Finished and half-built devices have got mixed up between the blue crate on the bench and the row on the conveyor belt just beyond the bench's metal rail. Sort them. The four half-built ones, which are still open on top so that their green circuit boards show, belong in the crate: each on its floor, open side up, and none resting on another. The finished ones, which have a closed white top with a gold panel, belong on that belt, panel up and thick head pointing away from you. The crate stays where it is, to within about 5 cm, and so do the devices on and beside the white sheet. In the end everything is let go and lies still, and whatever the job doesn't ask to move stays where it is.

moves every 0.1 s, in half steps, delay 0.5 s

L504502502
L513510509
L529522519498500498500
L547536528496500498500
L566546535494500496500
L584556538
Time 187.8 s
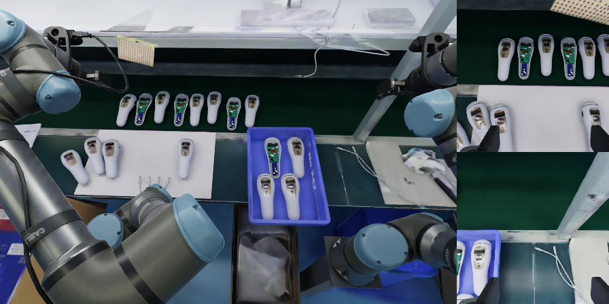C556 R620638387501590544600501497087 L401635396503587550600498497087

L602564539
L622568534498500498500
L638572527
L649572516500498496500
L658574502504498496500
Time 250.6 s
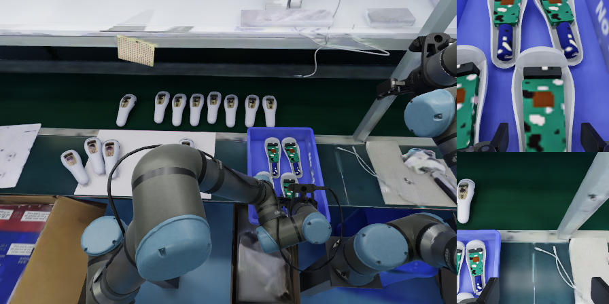C556 R620638387501590544600501497087 L558732351502576565600501496072

L423392486500500500515
L419398486
L413402486
L411404485
L443438489
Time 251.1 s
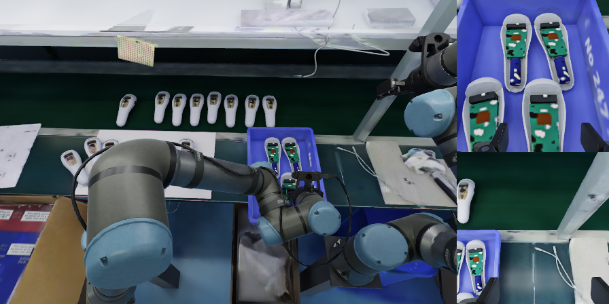C556 R620638387501590544600501497087 L554707350502576565600500496085

L474474495
hold
hold
hold
hold
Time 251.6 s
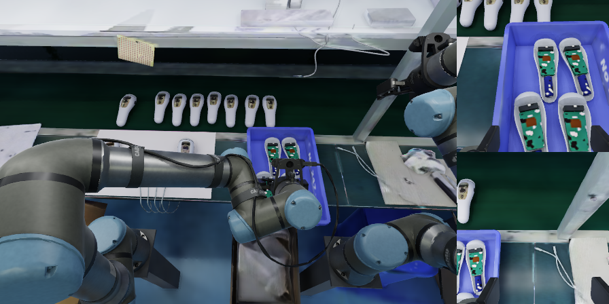C556 R620638387501590544600501497087 L536685347502576565600500496087

hold
hold
hold
hold
hold
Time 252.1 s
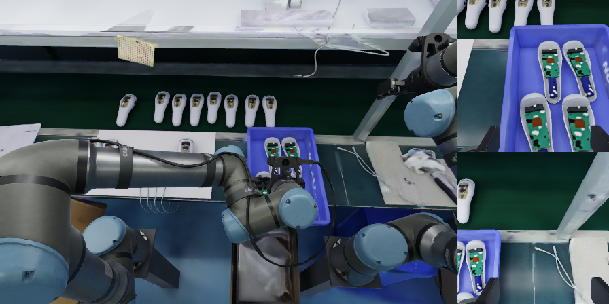C556 R620638387501590544600501497087 L536685347502576565600500496087

hold
hold
hold
hold
hold
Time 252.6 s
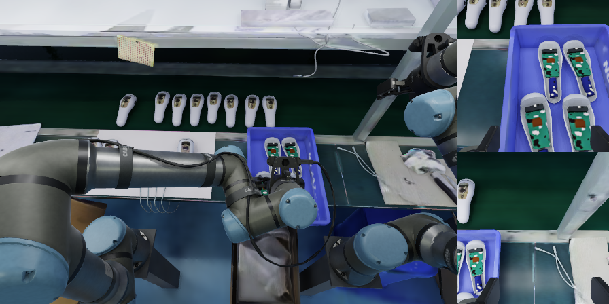C556 R620638387501590544600501497087 L536686347502576565600500496087

done
